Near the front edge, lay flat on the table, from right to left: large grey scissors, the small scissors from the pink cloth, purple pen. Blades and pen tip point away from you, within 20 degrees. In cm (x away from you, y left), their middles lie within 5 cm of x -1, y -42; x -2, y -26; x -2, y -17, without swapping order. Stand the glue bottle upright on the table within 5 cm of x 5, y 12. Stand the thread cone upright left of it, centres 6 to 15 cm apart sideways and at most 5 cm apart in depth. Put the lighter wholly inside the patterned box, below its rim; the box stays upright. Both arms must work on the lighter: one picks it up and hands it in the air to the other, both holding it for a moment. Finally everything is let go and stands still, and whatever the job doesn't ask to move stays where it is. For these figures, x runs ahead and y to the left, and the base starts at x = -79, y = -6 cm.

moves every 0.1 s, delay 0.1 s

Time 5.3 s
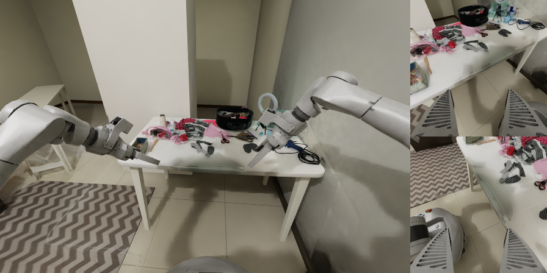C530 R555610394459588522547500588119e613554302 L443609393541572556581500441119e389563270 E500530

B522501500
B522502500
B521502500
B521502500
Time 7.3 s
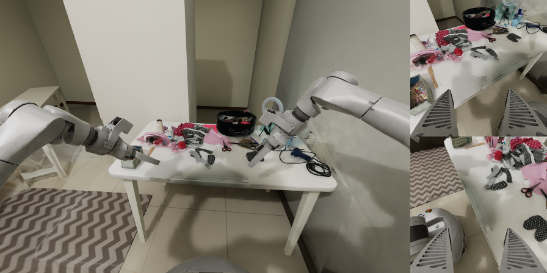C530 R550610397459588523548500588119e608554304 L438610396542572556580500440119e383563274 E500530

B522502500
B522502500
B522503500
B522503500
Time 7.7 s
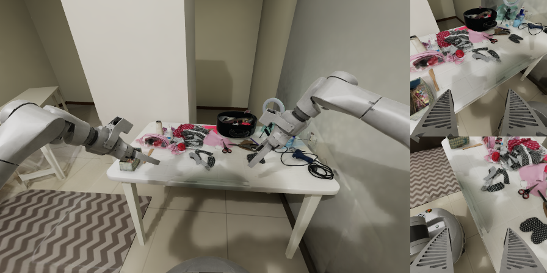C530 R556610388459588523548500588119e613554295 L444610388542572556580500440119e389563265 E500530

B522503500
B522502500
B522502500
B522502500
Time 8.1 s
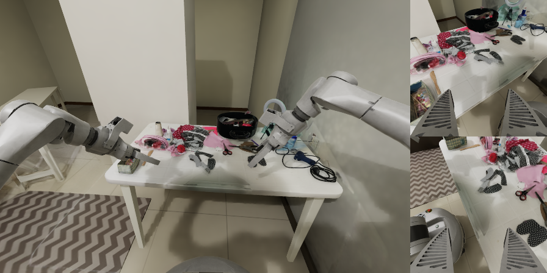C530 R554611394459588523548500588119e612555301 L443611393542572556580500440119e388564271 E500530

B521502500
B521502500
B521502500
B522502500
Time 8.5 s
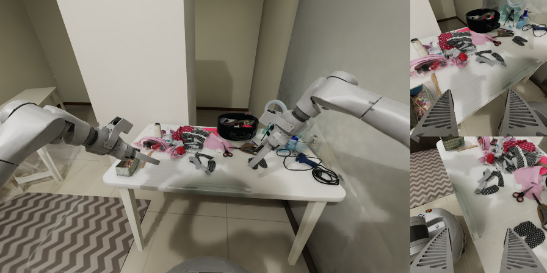C530 R557611395459588523548500588119e615555302 L445611394542572556580500440119e390564271 E500530

B522502500
B522502500
B522502500
B522502500
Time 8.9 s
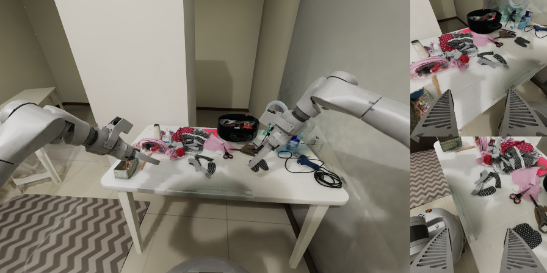C530 R552610394459588522548500588119e611553302 L440609393541572556581500441119e386563270 E500530

B522502500
B522502500
B522502500
B522502500
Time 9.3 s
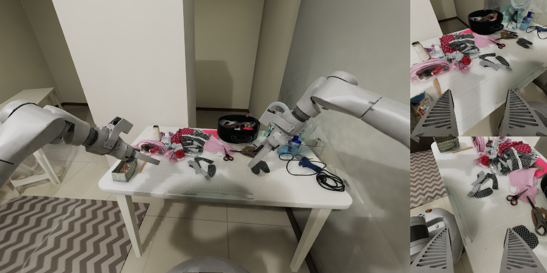C530 R551610390459588522547500588119e610553297 L439609388541572556581500441119e386562265 E500530

B521503500
B521503500
B521503500
B522502500
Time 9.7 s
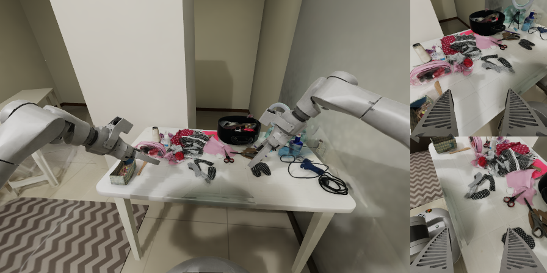C530 R553609395459588523549500587119e611553302 L441609395542572555580500440119e386562273 E500530

B522502500
B522502500
B522502500
B522502500
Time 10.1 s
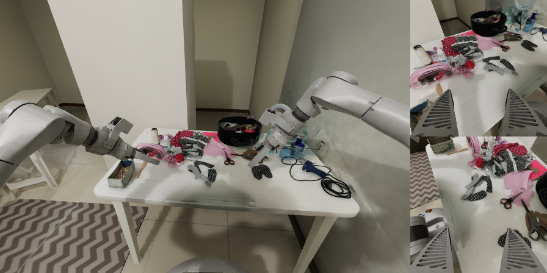C529 R555606396459588523549500587119e613550302 L444606396542572555580500440119e388559273 E500530

B522502500
B522502500
B522502500
B522502500
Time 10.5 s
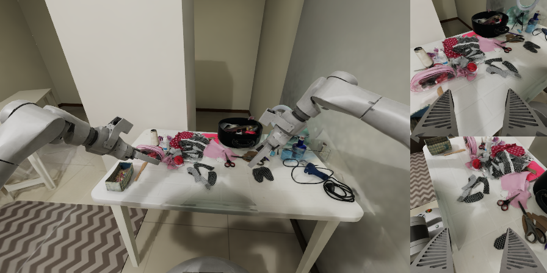C530 R552608393459588523548500588119e611552301 L440608393542572556580500441119e386561270 E500530

B522502500
B521502500
B521502500
B521502500
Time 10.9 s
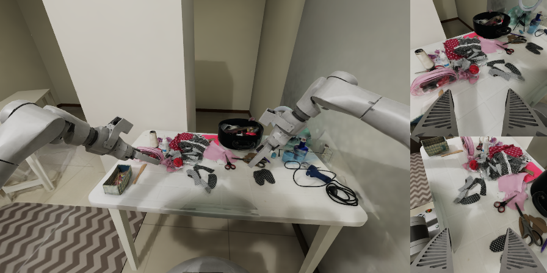C530 R555611390459588523548500588119e613555297 L443611389542572556580500440119e389564266 E500530

B522502500
B522502500
B522502500
B522503500
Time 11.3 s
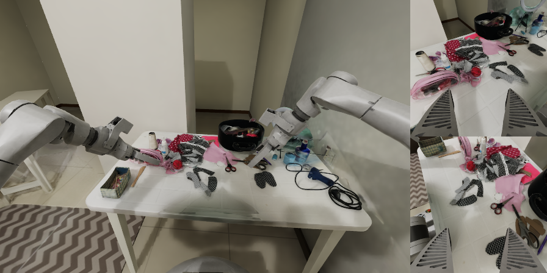C530 R554611394459588523548500588119e612555301 L442611393542572556580500441119e388564270 E500530

B522503500
B522503500
B522502500
B522502500
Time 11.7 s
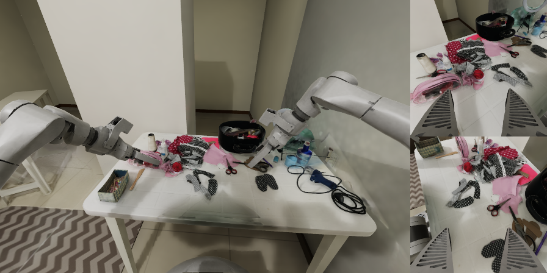C530 R553611393459588522547500588119e612555301 L441610391541572556581500442119e388564267 E500530

B521502500
B521502500
B521502500
B522502500
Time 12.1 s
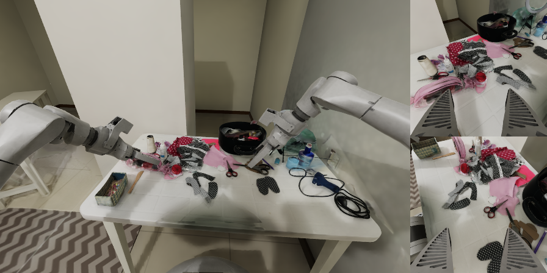C530 R555609394459588522547500588119e614553302 L443609393541572556581500441119e390562269 E500530

B522502500
B522502500
B522502500
B522502500
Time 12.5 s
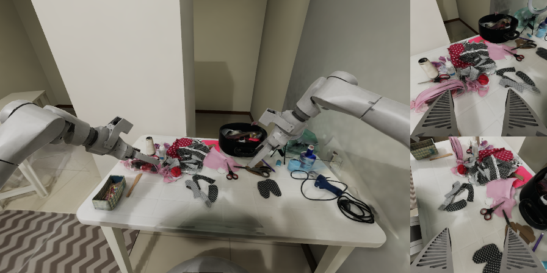C531 R554610393459588522548500588119e613554301 L442610392541572556581500441119e388563269 E500530

B522502500
B522502500
B522502500
B521502500
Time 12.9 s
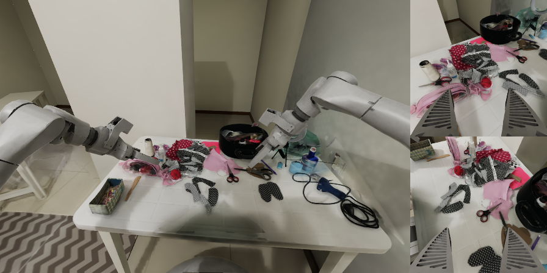C530 R552607395459588523548500588119e610551302 L440607394542572556580500440119e386560271 E500530

B521502500
B521502500
B522503500
B522503500
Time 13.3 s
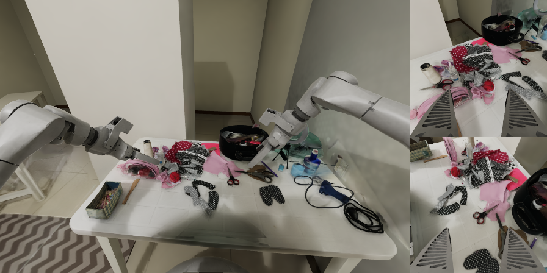C530 R550606395459588523548500588119e608550303 L438606395542572556580500441119e384559272 E500530

B522503500
B522502500
B522502500
B522502500
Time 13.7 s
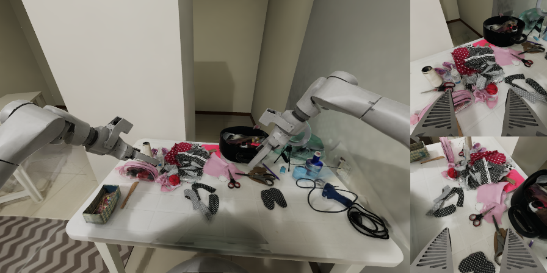C530 R550608392459588523548500588119e608552299 L438608391542572556580500440119e383561268 E500530

B522502500
B522502500
B522502500
B522502500
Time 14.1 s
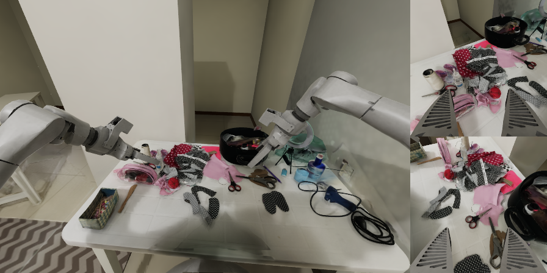C530 R553611394459588523548500588119e611554301 L441610393542572556580500440119e387564270 E500530

B521502500
B521502500
B521502500
B522502500
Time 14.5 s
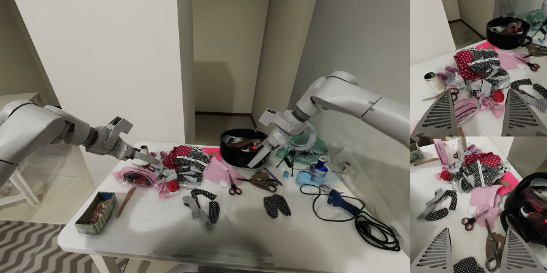C530 R555608397459588522548500588119e614552304 L443608395541572556581500441119e390561272 E500530

B522502500
B522502500
B517502500
B512502500
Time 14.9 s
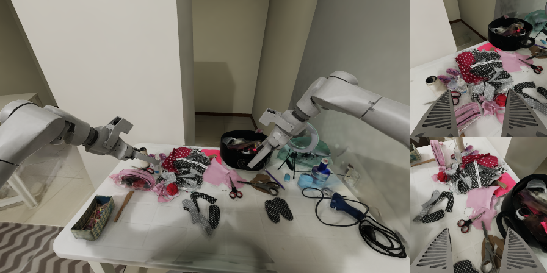C530 R553609396459588523548500588119e611553302 L441608395542572556580500440119e387562271 E500530

B507502500
hold
hold
hold
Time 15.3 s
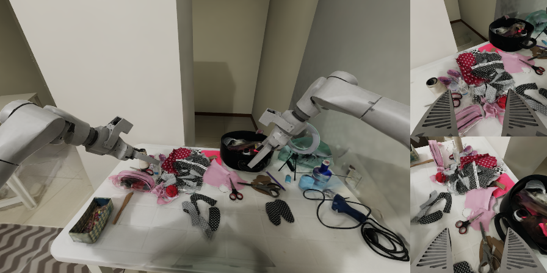C529 R549606393459588523548500588119e608550300 L438606392542572556580500441119e383559269 E500530

hold
L498504503499498500460
L495508507499496501460
L490514512499493501472
L488517515500491500500
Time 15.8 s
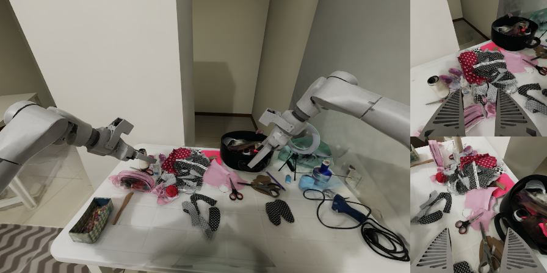C529 R549606393459588523548500588119e608550300 L436608394539573557583500444075e384561270 E500530

L493513510499493499500
L495511508499495499500e503503503
L493510509500495500500e501500503
L492509508500495501500
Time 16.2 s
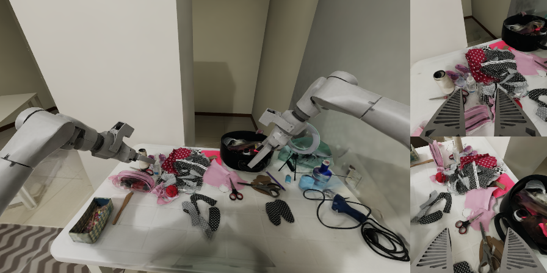C529 R549606393459588523548500588119e608550300 L433614398533573560588499452073e387564272 E500530

L495508507499496500500
L498507505499497500500
L497503503
L498503502500498500500
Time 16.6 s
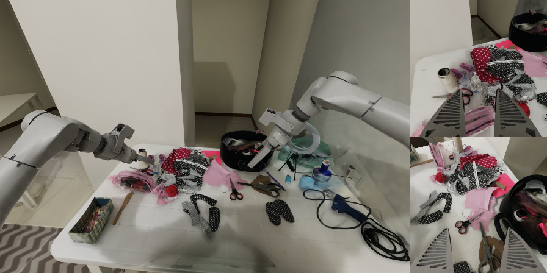C529 R549606393459588523548500588119e608550300 L431617401530573561590500456073e388565273 E500530

L497504503e498496500
L497505503500498500500e497494500
L494504504500498501500
L496503504500498500500
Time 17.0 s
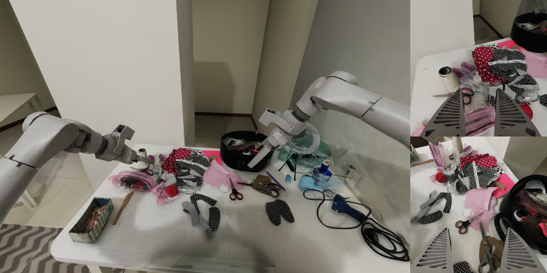C529 R549606393459588523548500588119e608550300 L430618402529574561591500458073e387565273 E500530

L498501503
hold
L500499501
L500498501
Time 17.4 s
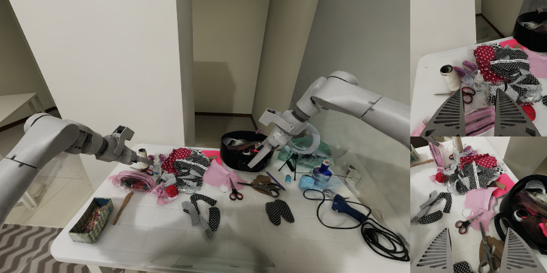C529 R549606393459588523548500588119e608550300 L429619402528574562591499459073e387565273 E500530

L500498501e498496501
hold
hold
hold
hold
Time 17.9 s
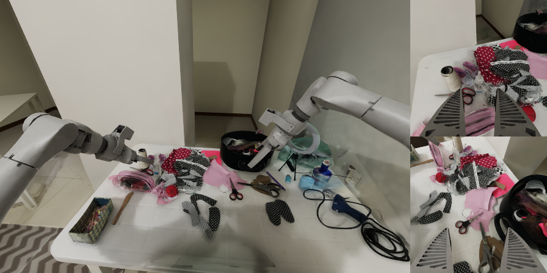C529 R549606393459588523548500588119e608550300 L429619403528573562591499460073e387564274 E500530

L503506505
L505511510
L507517518
L508521522
L507516519
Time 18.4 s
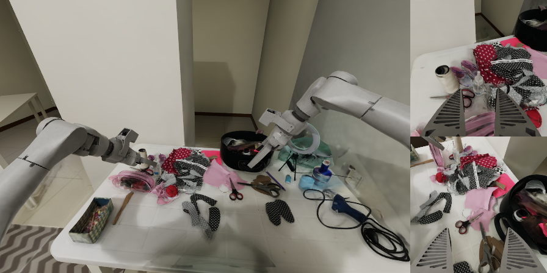C529 R549606393459588523548500588119e608550300 L432627408528574561591499459073e389565277 E500530

L506513517e503495513
L506513515e503494512
L501509514
L502507512
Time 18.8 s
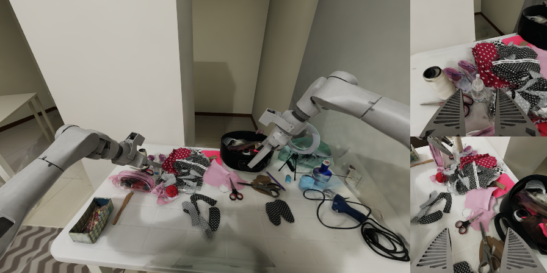C529 R549606393459588523548500588119e608550300 L434632413528574561591499459073e391564281 E500530

L504507510
L503503506
L503502505
L502503505
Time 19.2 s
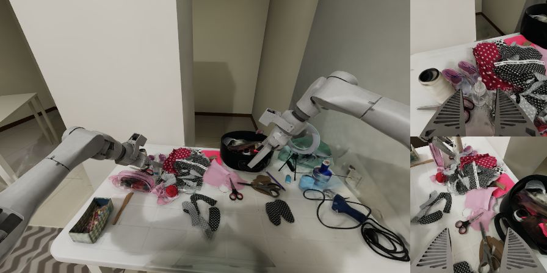C529 R549606393459588523548500588119e608550300 L435635416527574562592500460073e393565284 E500530

L503504505
L503503505
L503503504e500495505
L503503504e499494505
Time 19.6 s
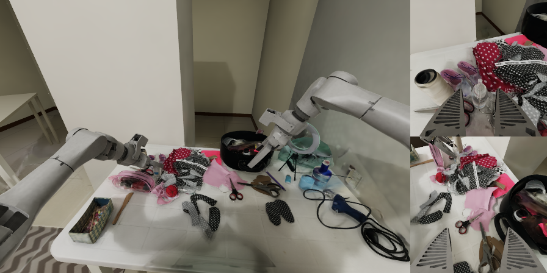C529 R549606393459588523548500588119e608550300 L436637417528574561591499459073e394564285 E500530

L498501505
L499499503
hold
hold
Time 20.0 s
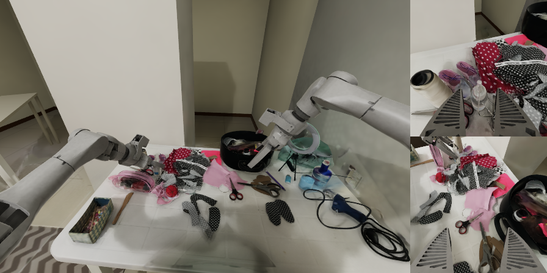C529 R549606393459588523548500588119e608550300 L436637418528574562591500459073e394563286 E500530

hold
L500500500500499500460
L500500500500499500460
L501500499500500500469
L500500499499500500488
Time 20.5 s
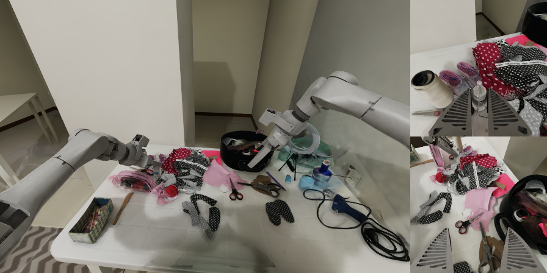C529 R549606393459588523548500588119e608550300 L436637419527573562592500460035e394563286 E500530

L500500500499500500488
L500500500500500500489
hold
L500493500
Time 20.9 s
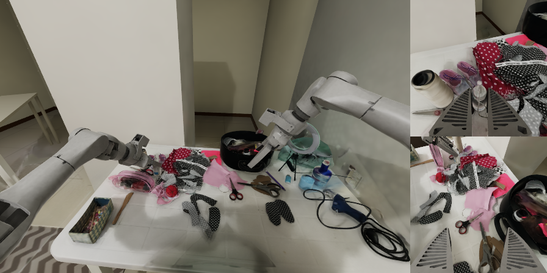C529 R549606393459588523548500588119e608550300 L436637418527574562592500460034e394563287 E500530

L500484500
L499469501
L498459502
L497454503
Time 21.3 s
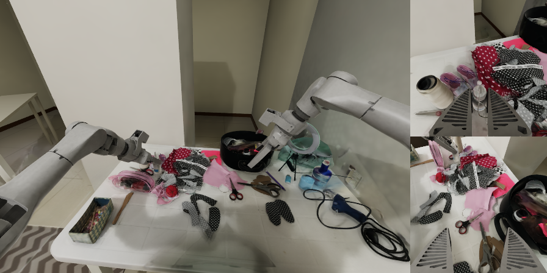C529 R549606393459588523548500588119e608550300 L437630418528574561592499460034e393561287 E500530

L497454502
L497464502
L498473502e494482504
L498486501e495486502
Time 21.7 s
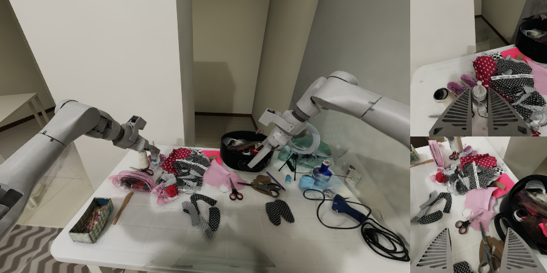C529 R549606393459588523548500588119e608550300 L437615418528574561591499460034e391556289 E500530

L494492503
L497497502
L498499502
L498499501
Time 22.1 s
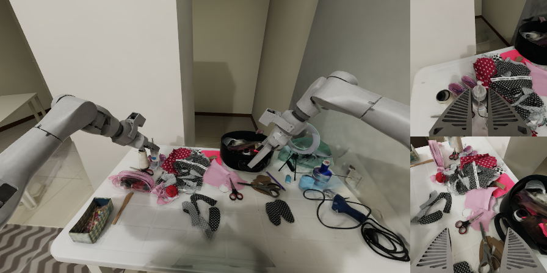C529 R549606393459588523548500588119e608550300 L436613418528574562592499460034e390553289 E500530

L499499501
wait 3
L502499495500502500490
L504499489500505500490
L509501476500510500490
L511503467500514500490
L511504463499515500490e480475476
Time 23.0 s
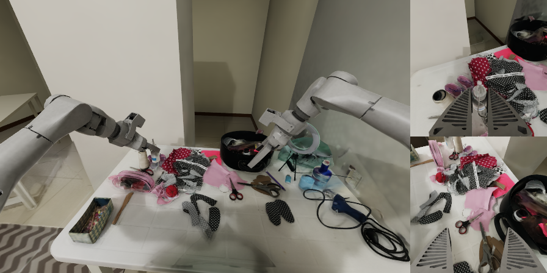C529 R549606393459588523548500588119e608550300 L440611411536573558586500448034e386549284 E500530

L509504462499514501490e483473477
L503500474500510501490
L506502473500511501490
L510503467500513500490
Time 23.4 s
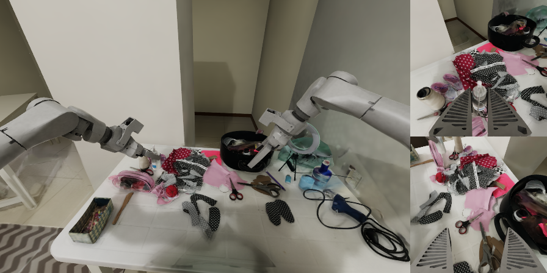C529 R549606393459588523548500588119e608550300 L443611400544573552577499436034e381542277 E500530

L507503471499512501490
L506503471499512501490
L510501467500513500490e496495485
L508502471500511500490e497500487
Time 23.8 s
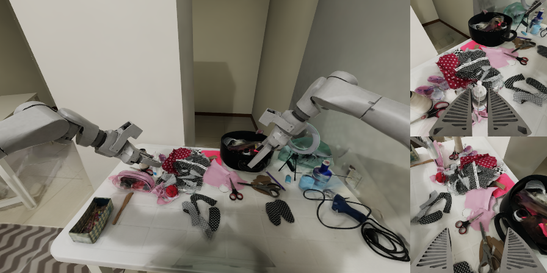C529 R549606393459588523548500588119e608550300 L447611388553573543564500423034e378537272 E500530

L511508467498512500490
L512505465499514500490
L508501472500512501490
L507502471500512501490e499505491
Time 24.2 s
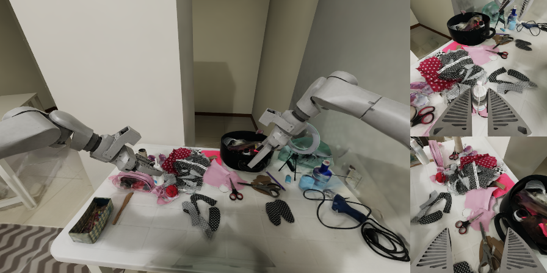C529 R549606393459588523548500588119e608550300 L452612374560573532548499412034e377535267 E500530

L510501467500514500490e499509490
L513508467498512499490
L512506468499512500490
L511502467500513500490
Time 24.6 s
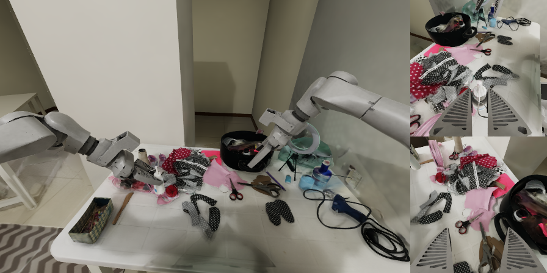C529 R549606393459588523548500588119e608550300 L456612364564573522533500406034e376536264 E500530

L509502471499512500490e500507494
L508512473499511501490e500515496
L512519472499511499490
L511520473499510499490
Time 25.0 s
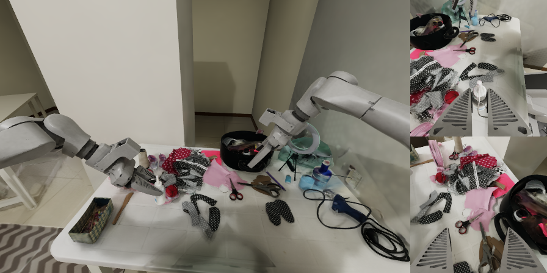C529 R549606393459588523548500588119e608550300 L459614353567574511517500401034e376538263 E500530

L506527483500506500490
L503532491500503500490
L502530494
L501521497499501499490
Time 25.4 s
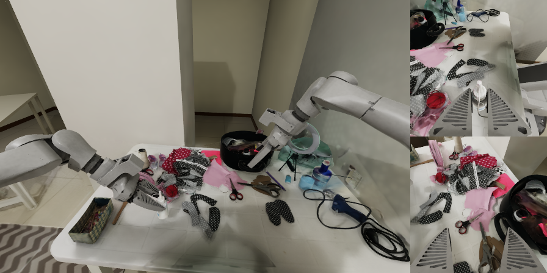C529 R549606393459588523548500588119e608550300 L461625347567574506509500400034e377542263 E500530

L501518498
L501515500
L500512500
L500510501
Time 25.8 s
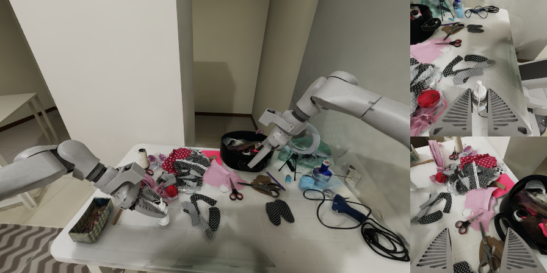C529 R549606393459588523548500588119e608550300 L462632346568573505508499400034e378546263 E500530

L500509501
L500507501
L500506501
L500507500
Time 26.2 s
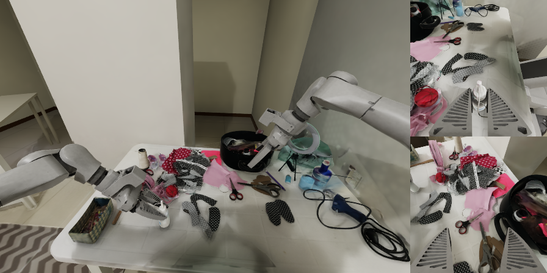C529 R549606393459588523548500588119e608550300 L462635346568573505508499400034e378547264 E500530

L500507500e500497502
L500506500e500496502
L498501502
L498501501
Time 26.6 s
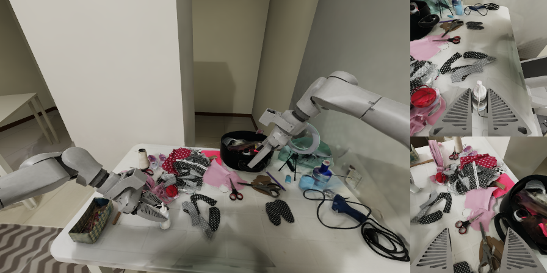C529 R549606393459588523548500588119e608550300 L462637346568573505508499400034e378547264 E500530

hold
hold
hold
L499501500500500500540
L500501500500500500540
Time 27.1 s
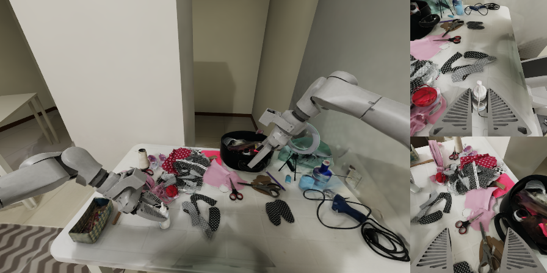C529 R549606393459588523548500588119e608550300 L462637346568573505508499400045e378547264 E500530

L500501500500500500535
L500500500500500500514
L500500500500500500506
hold
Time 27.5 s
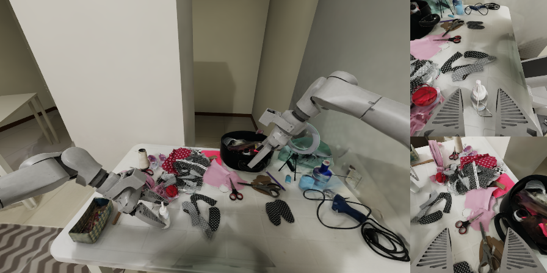C529 R549606393459588523548500588119e608550300 L462637346568573505508499400079e378547264 E500530

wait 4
L494493499
L488487499
L477476497
L469469496
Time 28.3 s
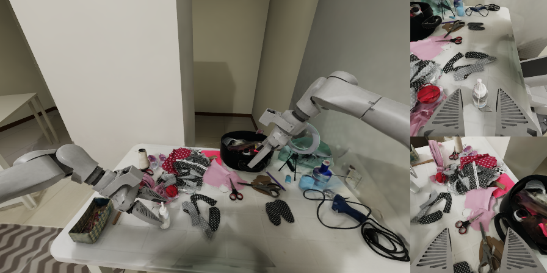C529 R549606393459588523548500588119e608550300 L458633346568573505508500400079e377543263 E500530

L463467496
L461467496499499501500
L466478507500494500500e498492488
L471493516499490500500e499511491
